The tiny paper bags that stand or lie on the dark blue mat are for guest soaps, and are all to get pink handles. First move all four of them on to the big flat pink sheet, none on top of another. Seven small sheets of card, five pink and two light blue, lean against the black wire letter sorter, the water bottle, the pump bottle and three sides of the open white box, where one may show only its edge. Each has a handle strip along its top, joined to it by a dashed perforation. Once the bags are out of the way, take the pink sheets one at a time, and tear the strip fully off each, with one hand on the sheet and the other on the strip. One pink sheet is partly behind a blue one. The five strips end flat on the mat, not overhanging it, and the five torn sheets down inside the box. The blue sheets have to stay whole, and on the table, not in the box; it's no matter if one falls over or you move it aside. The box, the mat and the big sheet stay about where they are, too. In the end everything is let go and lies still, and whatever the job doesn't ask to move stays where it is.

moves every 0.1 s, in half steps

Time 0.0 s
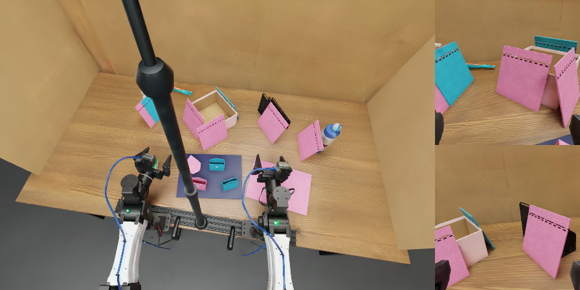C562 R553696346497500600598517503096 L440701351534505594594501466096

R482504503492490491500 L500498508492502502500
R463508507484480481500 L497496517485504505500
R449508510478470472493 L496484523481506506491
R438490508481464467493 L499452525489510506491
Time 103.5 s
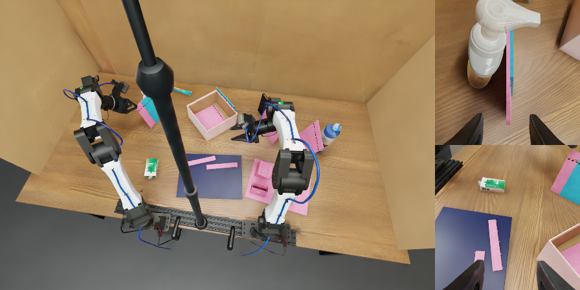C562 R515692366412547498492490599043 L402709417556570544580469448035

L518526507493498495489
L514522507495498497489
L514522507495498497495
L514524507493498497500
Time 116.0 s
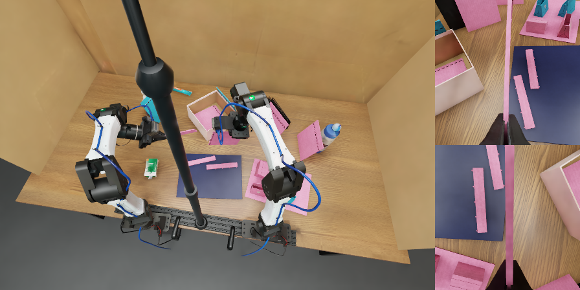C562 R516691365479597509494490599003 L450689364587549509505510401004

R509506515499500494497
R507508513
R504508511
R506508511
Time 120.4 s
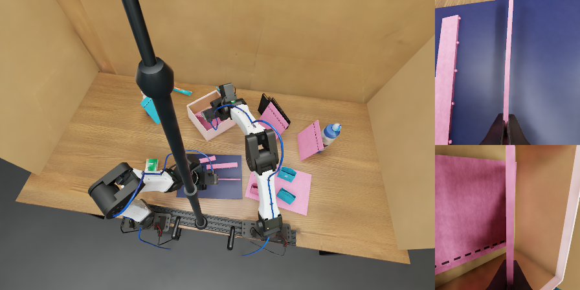C562 R498723421464578550457438566003 L495740337568572516501520402004

R488498500 L481522485498496509497
R488498500 L483522485498496509497
R487500498 L483522485498496509497
R490500500 L486518489499496506497
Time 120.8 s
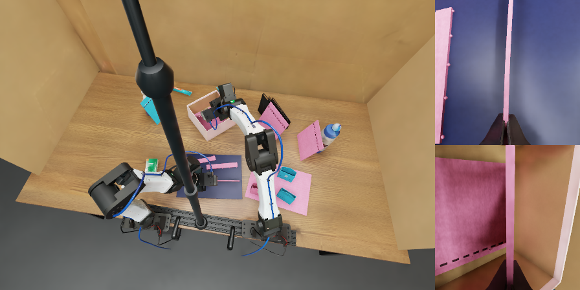C562 R497723421464578550457438565003 L494742335566574516501519402004

R494500499500500500533 L491510494499496504527
R498500502500502500533 L496502499500498502527
R500500502500502500520 L498500498500498500517
hold
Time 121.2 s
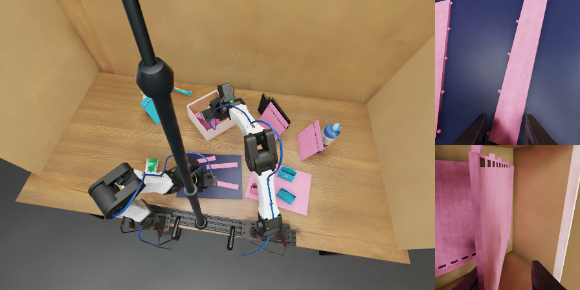C562 R497723421464578551457438565035 L493742335565574517503520402029

hold
hold
hold
hold
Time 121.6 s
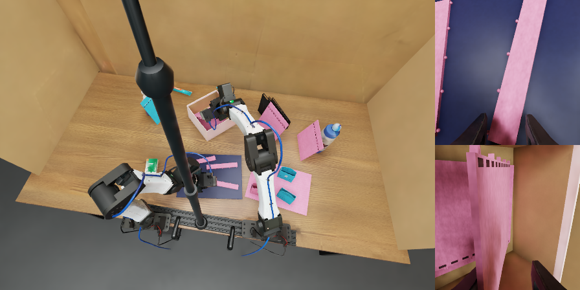C562 R497723421464578551457438566035 L493742335565574517503519402029

hold
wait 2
R506474489505500503500 L507472507507502493500
R512448479507500505500 L513444514515502485500
R520426467510498508500 L514432522513504483500
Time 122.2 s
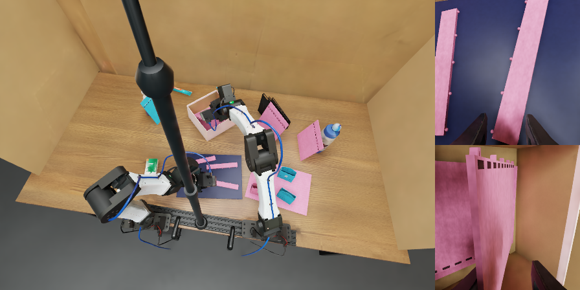C562 R497724420464579550457438566035 L493738335567571519504522403030

R524392465516498511500 L509438527507506486500
R538384464510508518500 L506446531500510490500
R551396459496518523500 L513434544502512487500
R571426459485526525500 L518422551505514483500
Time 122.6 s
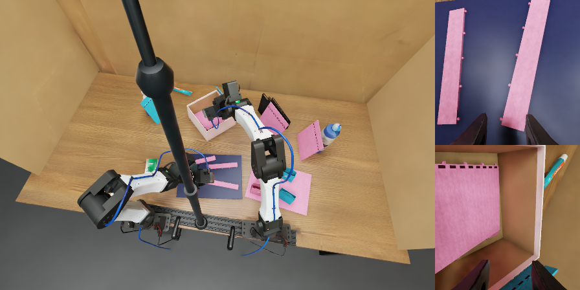C562 R501709415461575554464434566035 L490736337567573514502517402030

R581450455479530527500 L516422550506514480500
R583462455477532527500 L512426549506514480506
R581464454477530527500 L509428547505516483506
R581464454479530527500 L507428547505516483500
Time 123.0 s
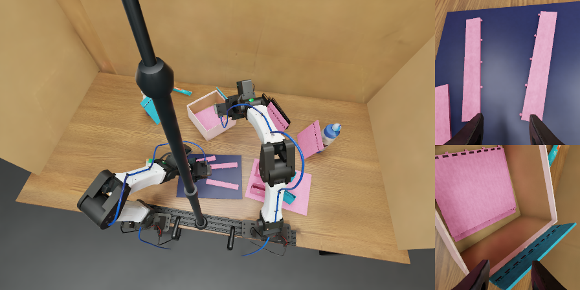C562 R514706411463578551484440579035 L489730342570571510500514401035

R581466454481530528500 L506430550507516482500
R579470454481530528505 L501436549505516483500
R578474452481528528505 L499442549503514483500
R576476452481528528500 L500442551505514483500
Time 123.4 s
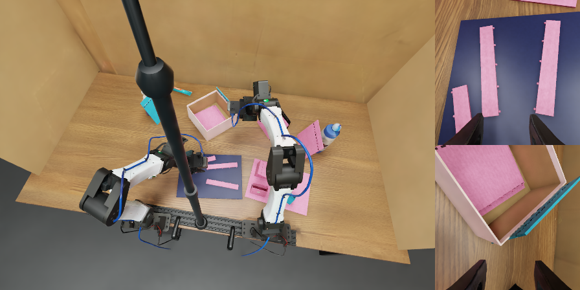C562 R528704406463579549504449586040 L486724347572569505497510401035

R576478452481528530500 L499442549505514483500
R574476453481528530500 L498442549505514483506
R574476453481528530500 L496442552507514482506
R572476453483528530500 L494442554506512480500
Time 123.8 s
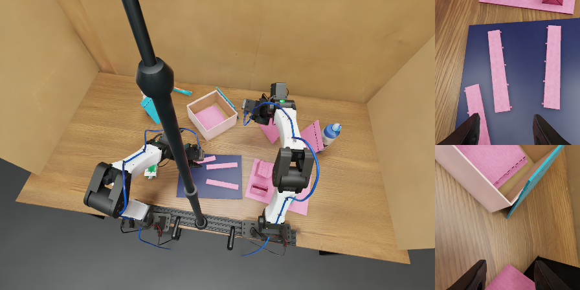C562 R542704401462580546525461589040 L483720352574567499493506400041

R570476453483530530500 L494442552506512480500
R570474452483530530500 L492444553506512480500
R568474452485530529500 L492444553508512480500
R569470456487530529505 L490444555508510480500
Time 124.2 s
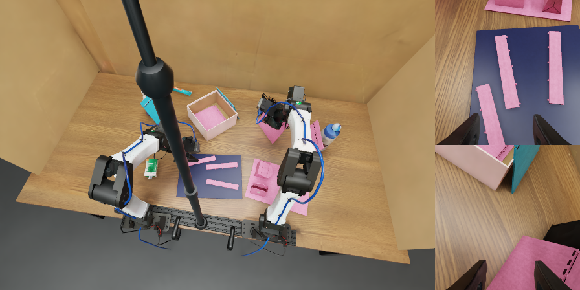C562 R555704396460581543545476586041 L480716356577564494491502400041

R567466456489530529505 L490444555508510480500
R567464458491530526500 L490444555510510480505
R568460462493530526500 L488446555510508480505
R571458466492532524500 L487446556510508480500
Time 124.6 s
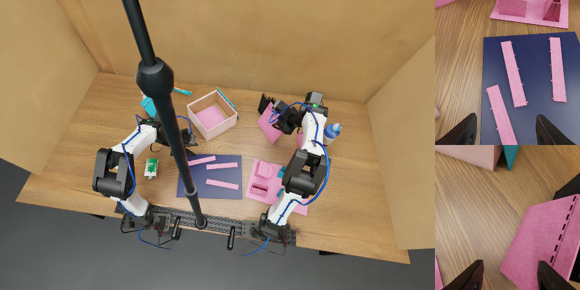C562 R568704389459581542562491578044 L478711361580560490488500401045

R571460468492532524500 L485448556510506480500
R571470470492532524500 L485448558510506478500
R571480470491532524500 L485448556510506478500
R572492472487534527500 L485450558510506478500
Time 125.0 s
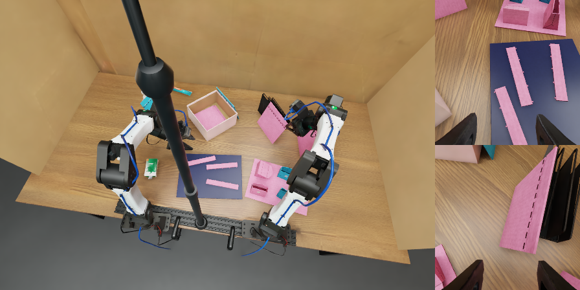C562 R581700384460580544576503565044 L475707367582555487486498401045

R572494472485534529500 L483450558512504479500
R561496480486532533500 L481450559514504479500
R552498486487530537500 L481450557512502479500
R521508504491522536500 L479452557512502479500
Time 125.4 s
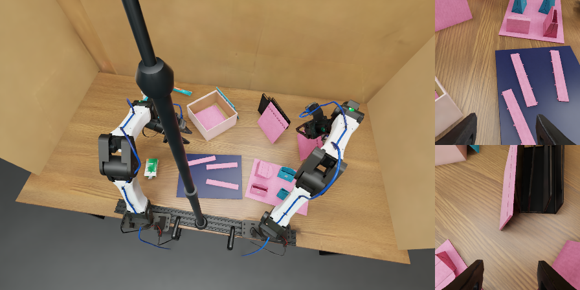C562 R592702381456579543585521549044 L472702372585550484484496401045

R497514517497516535500 L481456557512500479500
R487506515499510527500 L485464550515500481500
R481502516502506520500 L491472538515500485500
R479500518504504511500 L496478529512498487500
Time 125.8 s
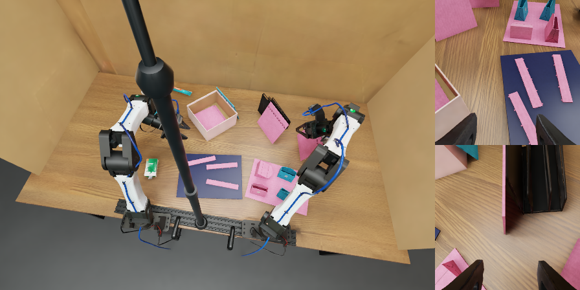C562 R593705383451575544585531543044 L470700375587547484482499402045

R477502519506502509500 L495480527510498490500
R476508511502500510500 L495482527508496490500
R476512505500500510500 L495482527508496490500
R479512506502500508500 L496486519507498493500
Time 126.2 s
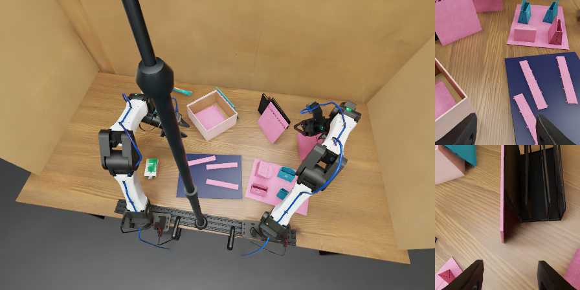C562 R591705386451574545585530543044 L469698377588545485483502401045

R477514507500500510500 L498490513505498495500
R476514503500500510500 L499496506
R482510500500500508500
R485508495500500508500
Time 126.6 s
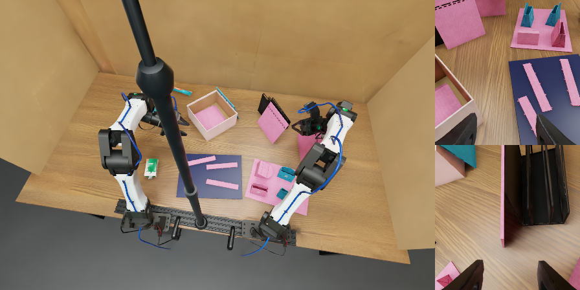C562 R589707388451574545585531543044 L469697378589543486483503401045

R487504494500498508500
R489504494502498508500
R489504496502498508500
R489504494500498508500
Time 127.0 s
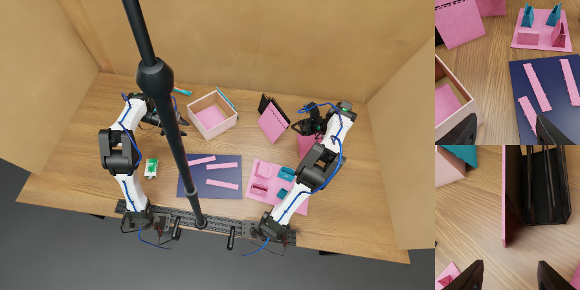C562 R589707388450574545585532543044 L469697378589543487484503401045

R491502496501498506500
R493502497
R495500497
hold
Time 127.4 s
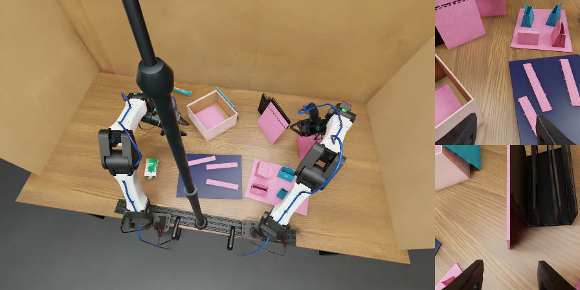C562 R588708387448572545584534543044 L469697378589543487484503401045

hold
hold
hold
R490510510
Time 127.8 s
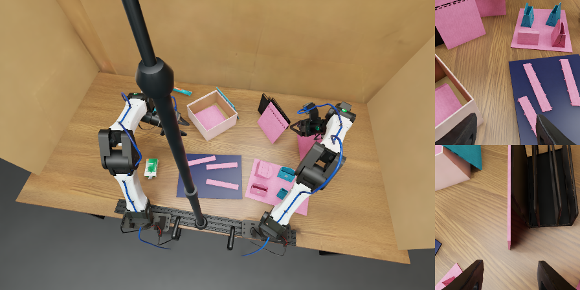C562 R588708387447572545584534543044 L469697378589543487484503401045

R478522521498500500500
R477518519
R477520519495502503490
R485524519495504503490
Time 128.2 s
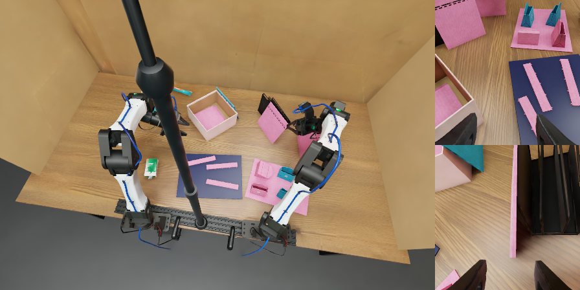C562 R584710390447572545583533545037 L469697378589543487484503401045

R486528521493504504495
R485528517493504504500
R489524514494504501489
R491520514494504501489
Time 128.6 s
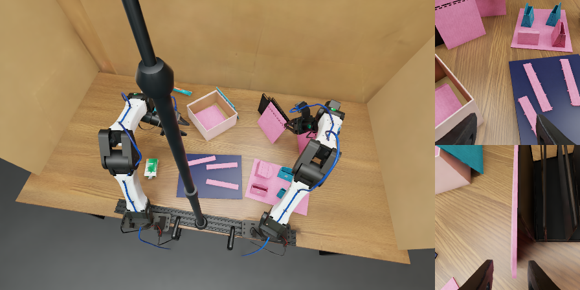C562 R582712393446572544582534545027 L469697378589543487484503401045

R493520514494504501495
R493522514494504501500
R493522514496504499500
R494518509496504499500
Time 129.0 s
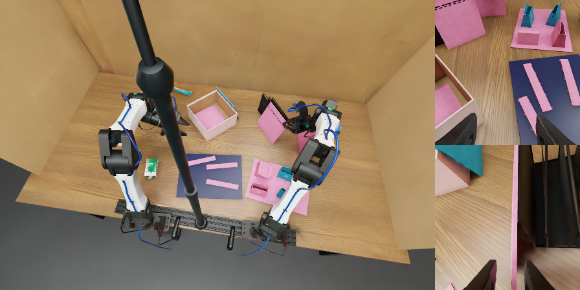C562 R580714395446571544582534545024 L469697378589543487484503401045

R497516505494504499500
R501512504494504499500
R503512504496504499500
R503510504496504499500
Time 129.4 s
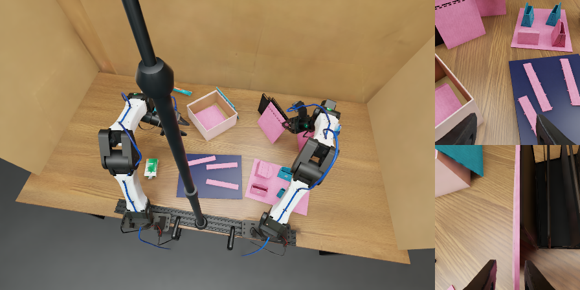C562 R580715395446571544582535545024 L469697378589544487484503401045

R503512504496504499500
R502510502
R502508502
R502504500
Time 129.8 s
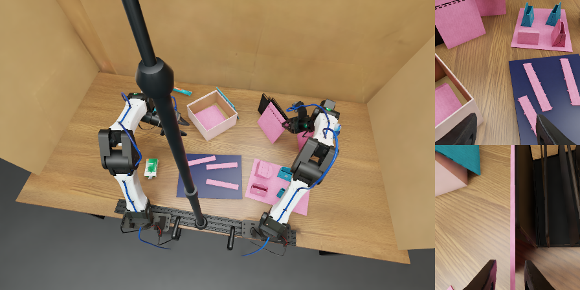C562 R580716395446572544583536543024 L469697378589544487484503401045

hold
hold
hold
R500498500500498500475
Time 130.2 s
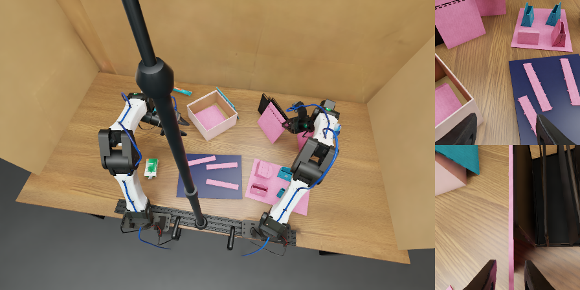C562 R580716395447572544583535543015 L469697378589544487484503401045

R500498500500498500475
R500498502500500500494
R500496502
R496484501504498497500
R494470501507498496500
R476450505511494494498
